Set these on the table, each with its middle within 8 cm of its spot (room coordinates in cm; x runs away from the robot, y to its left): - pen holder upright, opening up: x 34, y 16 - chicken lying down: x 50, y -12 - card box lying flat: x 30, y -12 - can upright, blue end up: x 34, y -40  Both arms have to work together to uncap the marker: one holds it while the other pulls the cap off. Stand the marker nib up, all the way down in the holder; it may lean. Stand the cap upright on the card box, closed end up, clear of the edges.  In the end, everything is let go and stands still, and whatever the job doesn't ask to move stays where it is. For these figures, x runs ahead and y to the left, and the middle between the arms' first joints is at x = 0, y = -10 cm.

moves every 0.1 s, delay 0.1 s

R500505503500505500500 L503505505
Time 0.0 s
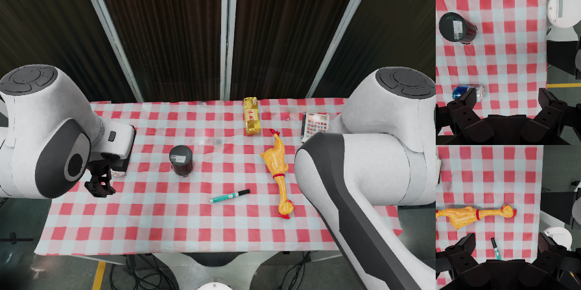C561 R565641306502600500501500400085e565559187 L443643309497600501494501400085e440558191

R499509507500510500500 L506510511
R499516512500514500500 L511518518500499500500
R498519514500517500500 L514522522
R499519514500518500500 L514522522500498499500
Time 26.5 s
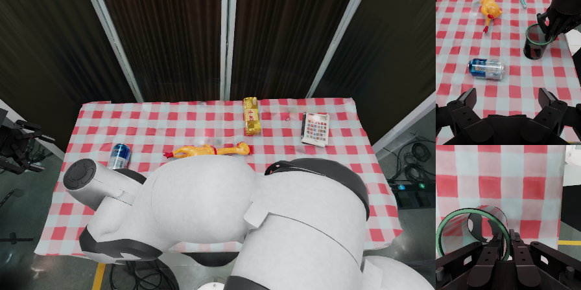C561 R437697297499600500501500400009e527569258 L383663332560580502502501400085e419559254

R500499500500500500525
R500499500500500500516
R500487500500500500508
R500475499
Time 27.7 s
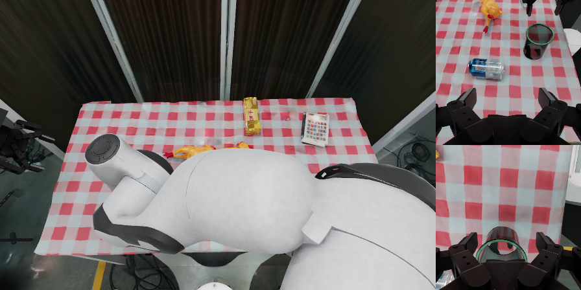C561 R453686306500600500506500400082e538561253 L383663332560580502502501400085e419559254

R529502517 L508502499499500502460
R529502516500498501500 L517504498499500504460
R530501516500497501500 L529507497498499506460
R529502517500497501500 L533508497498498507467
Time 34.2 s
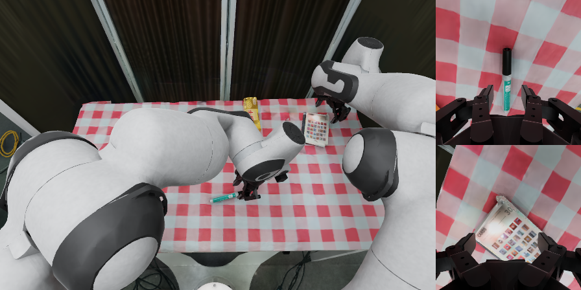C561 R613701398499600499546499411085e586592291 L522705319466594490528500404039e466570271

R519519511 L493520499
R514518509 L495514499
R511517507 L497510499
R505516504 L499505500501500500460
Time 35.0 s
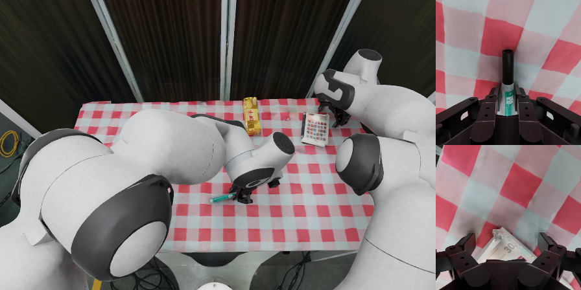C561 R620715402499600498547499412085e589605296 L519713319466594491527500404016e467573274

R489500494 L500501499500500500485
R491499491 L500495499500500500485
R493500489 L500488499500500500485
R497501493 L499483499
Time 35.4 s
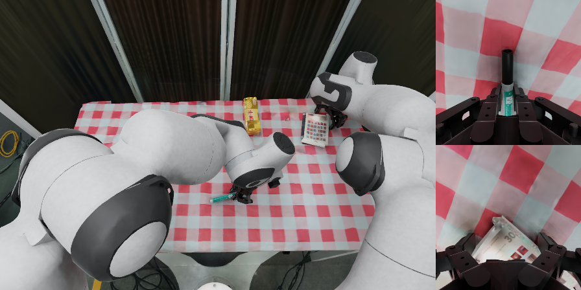C561 R616715399499600498547499412085e588602295 L519712318466594491527500404015e467573274

R499501497 L499483500
L499488500
L499492500
L499491500
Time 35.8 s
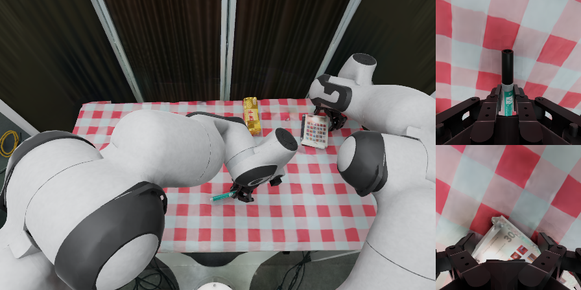C561 R615715398499600499547499412085e588600295 L520707318466594491527500404015e466570271

L499490500
L499490500
L499492500
L499495500
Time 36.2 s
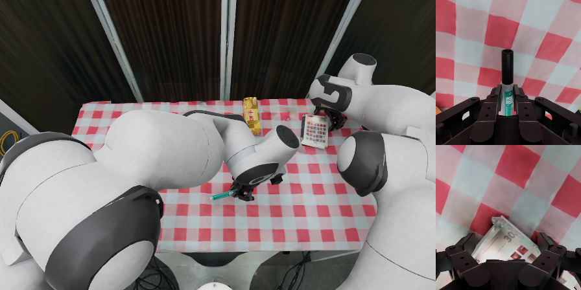C561 R615715398499600499546499411085e588600295 L519704318466594491527500404015e465569270

L499497500
L499498500
L499498500
L499498500
L500498500
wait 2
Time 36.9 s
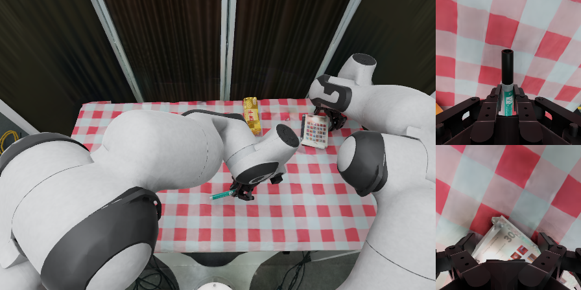C561 R615715398499600499546499411085e587600295 L519703318466594491527500404015e465568269

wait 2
R496500492 L495497500500500495490
R491500483 L490495500500501491490
R484500471 L481492500501502485490
R481500468 L478492498501502482490
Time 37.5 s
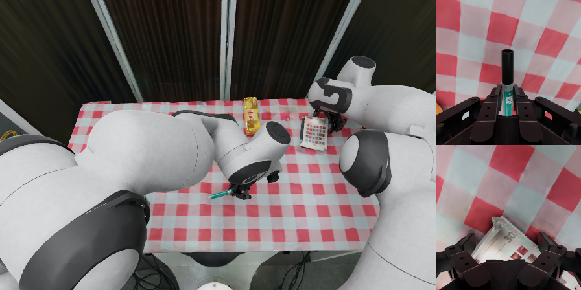C561 R613715394500600499546499411085e587596293 L517702319475596491526498403015e461565266

R479500468 L479491497501502480490
R480498470 L479491497501502481490
R480498470 L482490498501503481490
R480498470 L482490497501503481490
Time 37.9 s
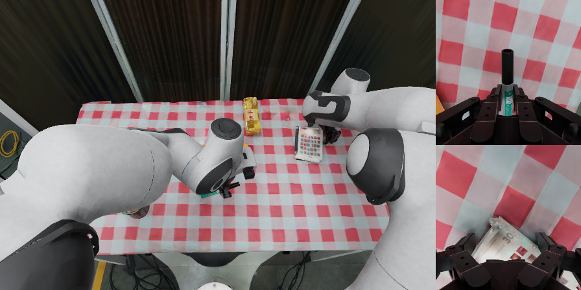C561 R605715381499600499546499411085e584586287 L508698318501600493522493403015e453557255

R479498471 L481490498502502480490
R478498471 L480490498502502480490
R478498472 L482489498502503481490
R478498473 L481488499502503481490
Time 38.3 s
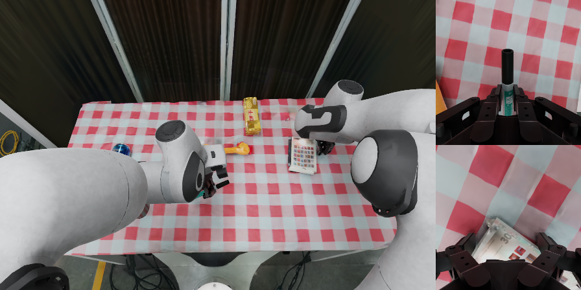C561 R597715369499600499546499411085e580578282 L500694318527596495516491402015e450554245

R477499473 L481488500503502480490
R476498473 L480489500503502480490
R475498474 L480490499503502481490
R476498475 L480489500503502482490
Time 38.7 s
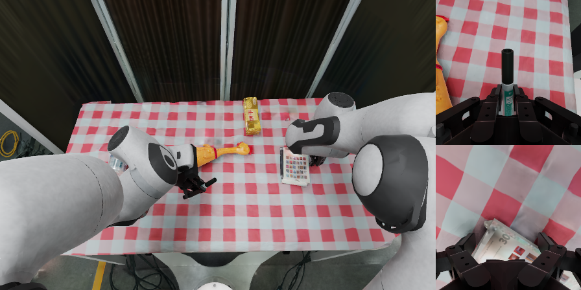C561 R587715358499600499547499411085e577572277 L492689317552585497510491401015e448552240

R476498476 L479489500503502482490
R475499475 L479489499503502481490
R474499476 L479489500503501481490
R473498477 L479491500503501481490
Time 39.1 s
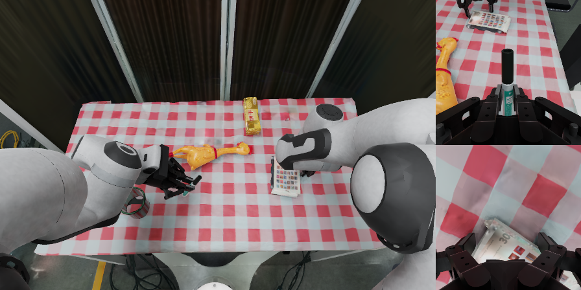C561 R577715347499600499547499411085e573567272 L484684317573568499505494400015e444552241

R473498478 L480491500503501482490
R473498479 L479490501503501482490
R473499479 L478490500503501482490
R472499480 L478490499503502482490
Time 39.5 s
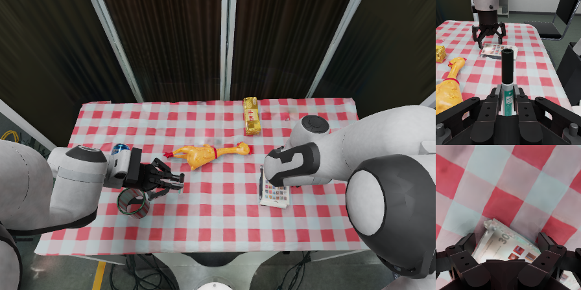C561 R566715338499600499547499412085e568564268 L476679317589546502503498400015e436554247

R472498480 L487496500502501489490
R471498480 L496500500
R471498481 L503501499
R470499482 L502501500
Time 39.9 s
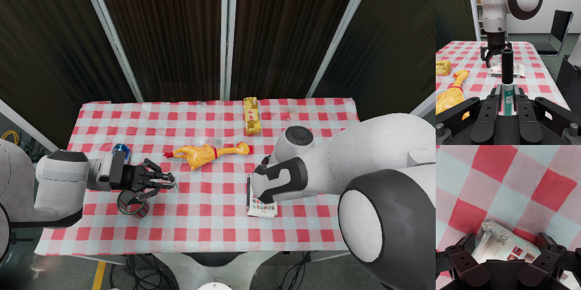C561 R554715329499600499547499412085e564562264 L471677317594534502502500400015e429556253

R470499484 L498502500
R470499484 L499502500
R470499484
R469499484
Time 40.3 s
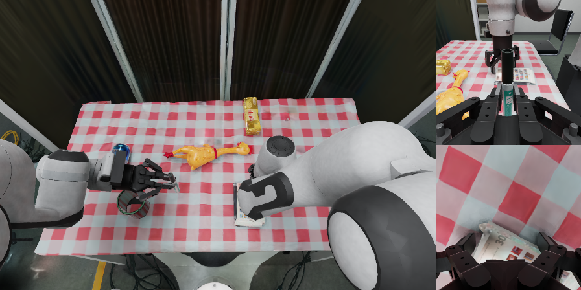C561 R542715322499600499547499412085e559560261 L471677317594534502502500400015e430556253

R470499486
R473499488
R483498493
R487498495
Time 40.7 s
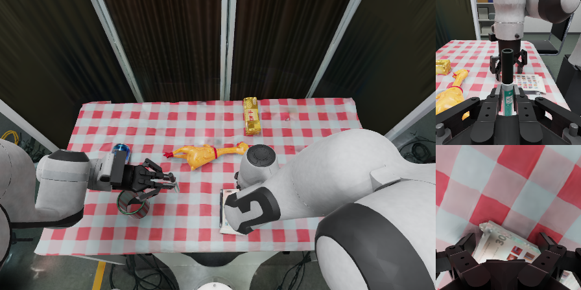C561 R530716316499600499547499412085e555560260 L471678317594534502502500400015e430556253

R488499496
R486499495
R490499496
R494499498
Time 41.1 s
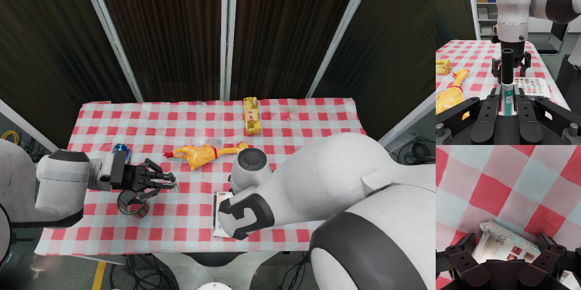C561 R525715314499600499547499412085e553560259 L471678317594535502502500400015e430556253

R495499499
R493499498
R492499498
R493499498
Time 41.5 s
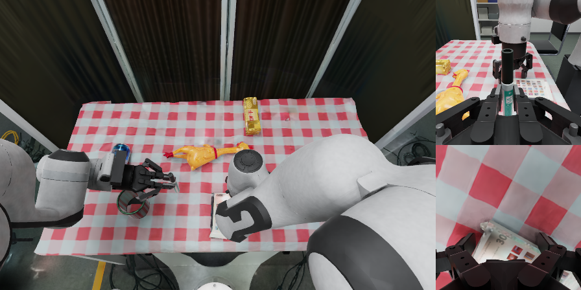C561 R522715313499600499547499411085e552560258 L471678317594535502502500400015e430556253

R493500498
R496500500
hold
hold
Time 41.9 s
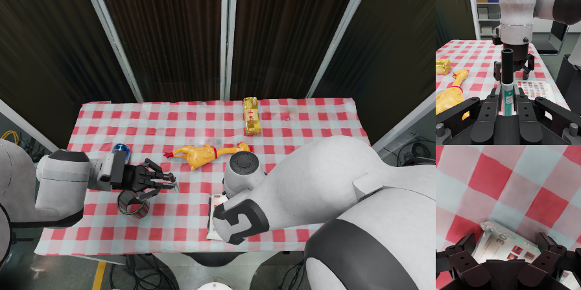C561 R520715312499600499547499411085e552560258 L471678317594535502502500400015e430556253

hold
hold
hold
hold
hold
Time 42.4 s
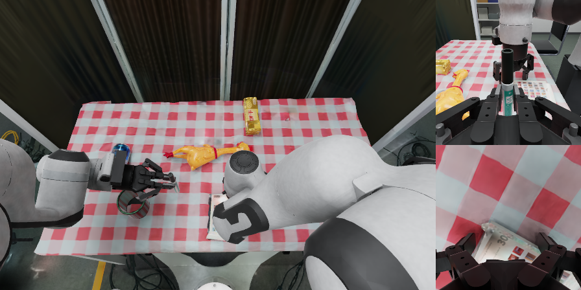C561 R520715312499600499546499411085e552560258 L471678317594535502502500400015e430556253

hold
R502488501
R504476502
R499462502500503502460
R492457500500505505460
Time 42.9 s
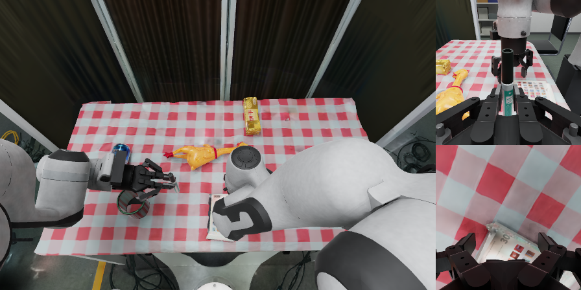C561 R521709314499600499546500411083e553557253 L471678317594535502502500400015e430556253

R479459500499508508460
R474461501499510510464
R470462501498510511473
R470462501498510511482
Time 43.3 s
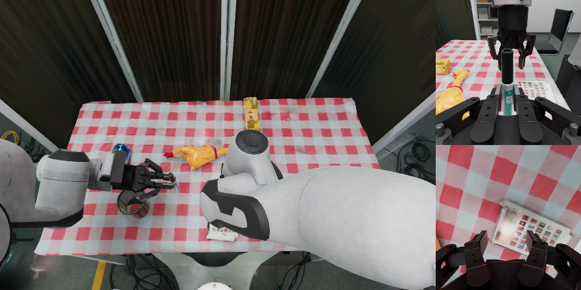C561 R513692315488599500534504406050e556553238 L471678317594535502502500400015e430556253

R470461501497511511491
R470461502497511511500
R470462501497510511500
R470462501497510511500
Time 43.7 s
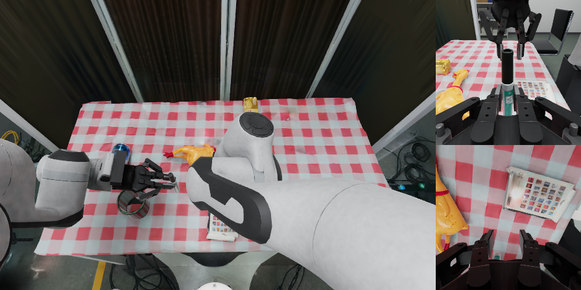C561 R501677316473596499518504402036e558551229 L471678317594535502502500400015e430556253

R470465501496509510500
R470468501496508509500
R470474501497507507500
R469478500498505505500
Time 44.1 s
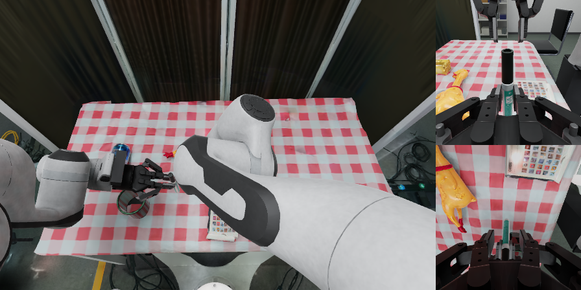C561 R489663317461592499505501400036e559551224 L471678317594535502502500400015e430556253

R476487498499502502500
R484493499
R491499500
R492498500499501501500
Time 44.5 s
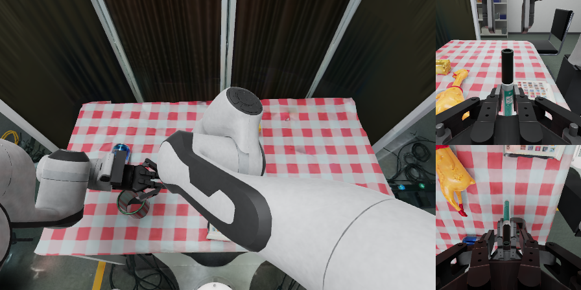C561 R481657317458591499502500400036e558551224 L471678317594535502502500400015e430556253

R491497499
R492498499
R491498499
R492498499
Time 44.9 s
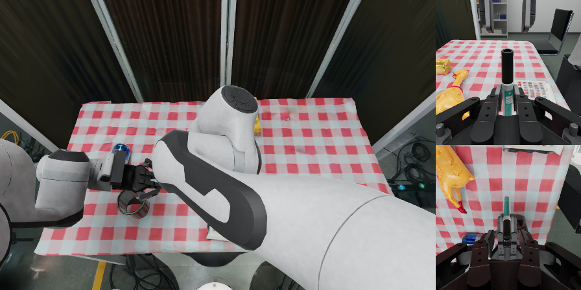C561 R478657317457590498502499400036e558551225 L471678317594535502502500400015e430556253

R495499500
hold
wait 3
R497505499
R494510500
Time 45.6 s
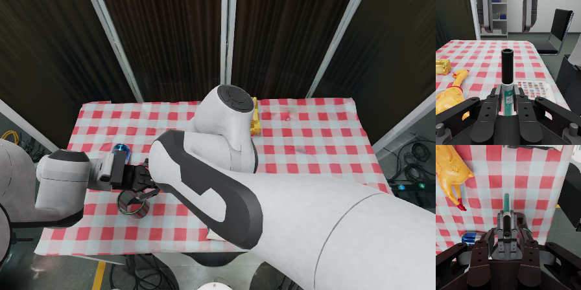C561 R477656317457590498501499400036e557551226 L471678317594535502502500400015e430556253

R493514500
R493512501
R494508500
R495506500
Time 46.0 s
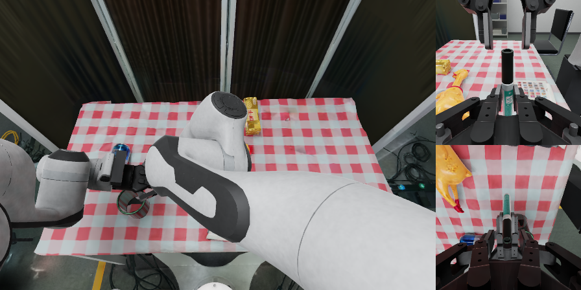C561 R474661317458591498501499400036e556551229 L471678317594535502502500400015e430556253

R496506500
R496506500
R495506500
R496506500
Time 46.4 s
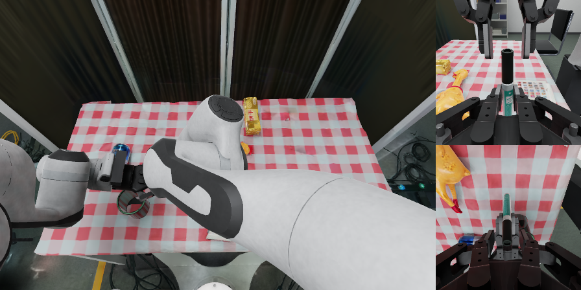C561 R473664317457590498501499400036e555552231 L471678317594535502502500400015e430556253

R498504500500500500464
R499501500500500500464
R499499500500500501468
R499500500500500500477
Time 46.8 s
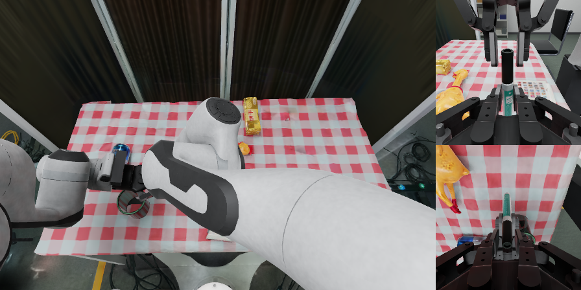C561 R472665317457590498501499400019e554552233 L471678317594535502502500400015e430556253

R500500500500500500485
R500500500500500500486
R500500500500500500486
hold
R500499500
R500497500
R500491500
R500484500
R499474500
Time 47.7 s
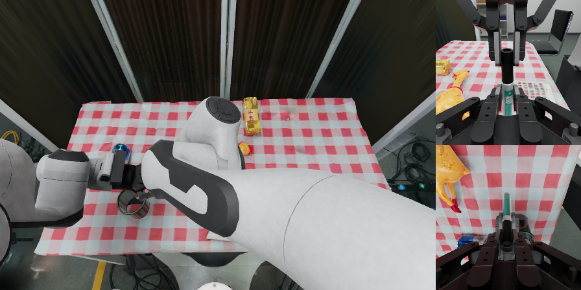C561 R472664317458591499501499400014e555552232 L471677317594534502502500400015e430556253

R499468500 L499502499
R501481499
R503496499
R502504500
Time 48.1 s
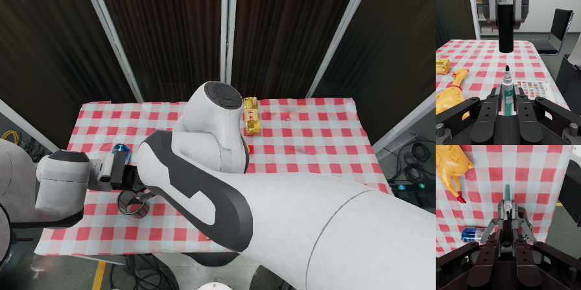C561 R472654317457590499501499400014e557551227 L471678317594535502502500400015e430556253

hold
hold
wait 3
R509500499
R517500499 L500499500
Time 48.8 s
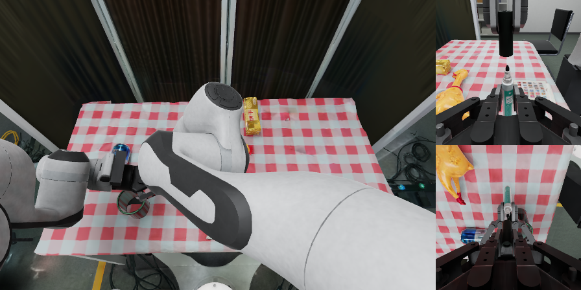C561 R472655317457590499501499400014e557551227 L471678317594535502502500400015e430556252

R527503498 L495490498500500502490
R528505497 L490482497500500504490
R526510494 L483473495500500505490
R522512493 L480471493500500506490
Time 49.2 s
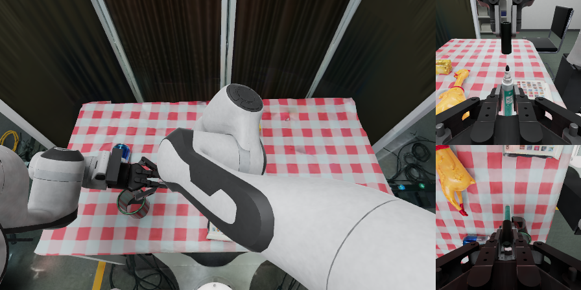C561 R483657317458591499501499400014e559551223 L468673316592538502502500400015e433554247

R514510494 L484479494500500504490
R514514494 L482485493500500505490
R516519492 L477491492499500507490
R521526489 L468495491499500509490
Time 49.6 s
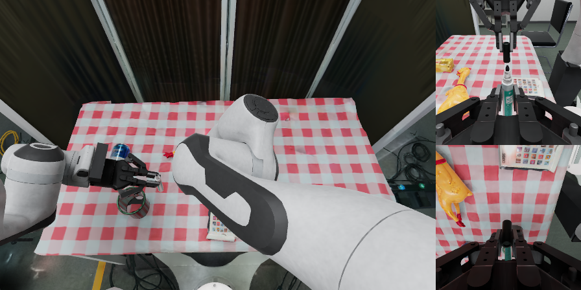C561 R490662314458591498502499400014e560551221 L461665314589545502502500400015e438551236

R520526488 L468498490500500509490
R517524488 L473506491500500508490
R517524488 L474509492500500509490
R518525489 L479512494500500509490
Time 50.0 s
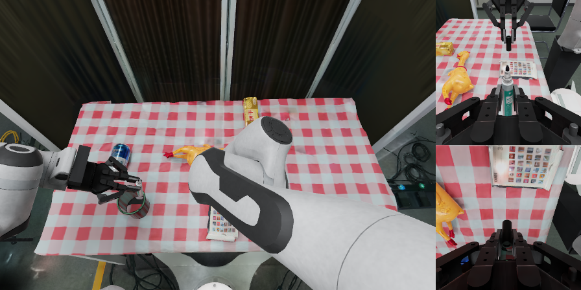C561 R498672310458591498502499400014e561551221 L448665310583556502502500400015e440551230

R519525489 L484515495500500508490
R518526490 L490522498500500508490
R517525490 L493526499500500508490
R510516494 L498518501500500504490
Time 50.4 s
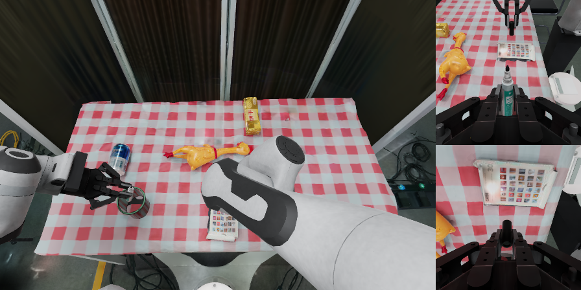C561 R506682305458591498502499400014e561551223 L442672308575566502502500400015e440551230

R507515496 L499517501500501503490
R505515497 L498516502500500504490
R508520495 L498520502500500505490
R505512497 L501512501
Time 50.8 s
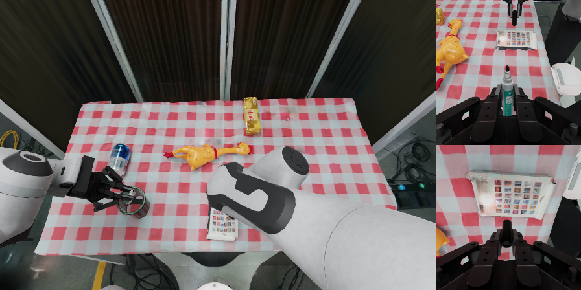C561 R509689303458591498502499400014e560551227 L441679307571570501502500400015e439551232

R500507500 L500508502501500502490
R499508500 L499508502
R501511500 L499510502500500503490
R501510501 L500510502
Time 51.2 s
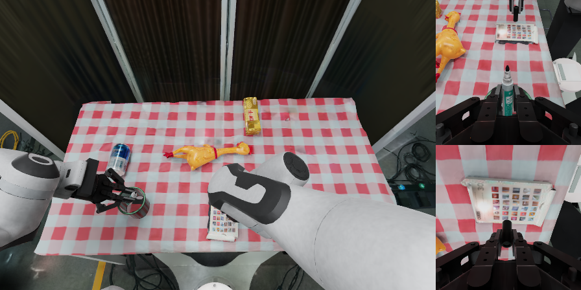C561 R510693302458591498502499400014e559551230 L441682307569572501502500400015e438551234

R500507501 L500508502
R500508500 L500508501500500501490
R501509500 L499508502501500502490
R500507501 L500507502
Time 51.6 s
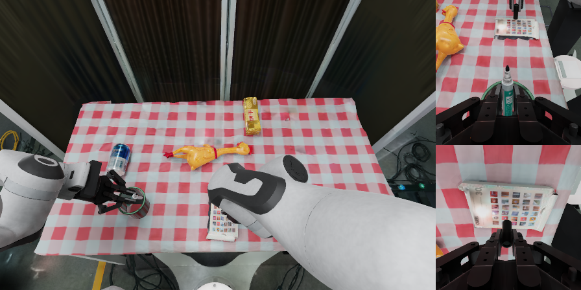C561 R511696302457590498502499400014e557552234 L440685307567574501502500400015e437551236

R499504501 L501504501
L500502501
L500501502
L500501502
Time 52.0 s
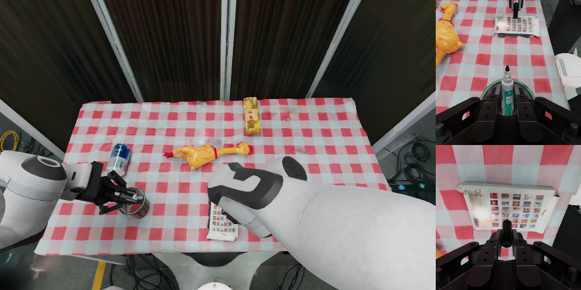C561 R511697302457590498502499400014e557552236 L441686307567575501502500400015e437551236

hold
hold
hold
hold
hold
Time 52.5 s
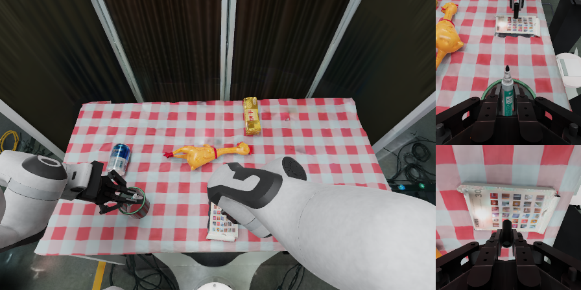C561 R511697302457590498501499400014e556552236 L441687308567575501502500400015e437552237

hold
R500502500 L500504500
R500504500 L500508499
R500506501 L500510499
R500506501 L500509499
R500505501 L500507500
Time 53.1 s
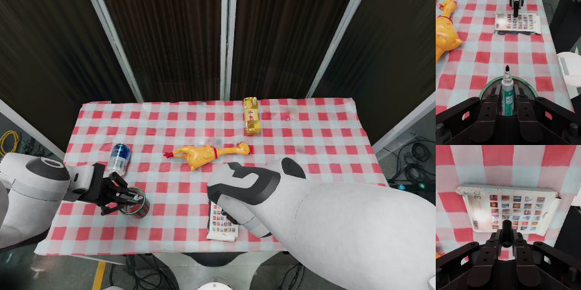C561 R511699302457590498501499400014e556552238 L441690308567575501502500400015e435552239

R500504500 L501505500
R500505501 L500506500
R500506501 L500506500
R500507501 L500507500
